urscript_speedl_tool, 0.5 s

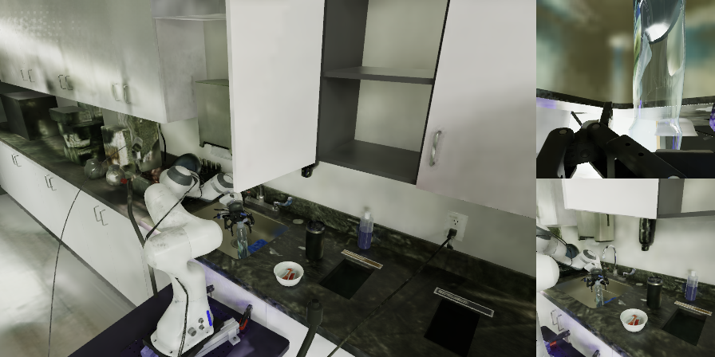R -128 882 1410, 25 55 -80, 95 -1 30, 87. Camera 1048, 0 38 92, 100 0 0

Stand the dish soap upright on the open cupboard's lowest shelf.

speedl(in_tool([-0.001, 0.001, 0.021, 0.01, 0.00, 0.01]), a=5)
rq_move(1)
